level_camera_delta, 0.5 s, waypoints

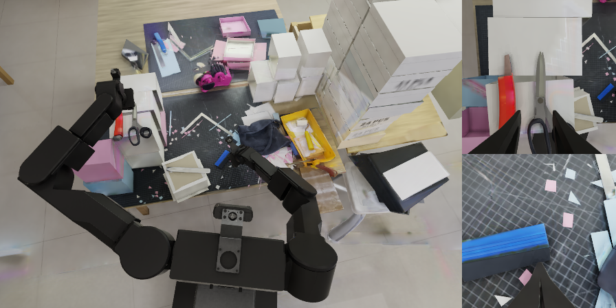R 27 1247 626, -37 84 40, 73 0 68, 0. L -377 855 634, -5 94 34, 99 -1 15, 34. Camera 1266, 1 89 46, 100 -2 0

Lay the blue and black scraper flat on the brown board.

R502502498500501499500 L500500500500501500501
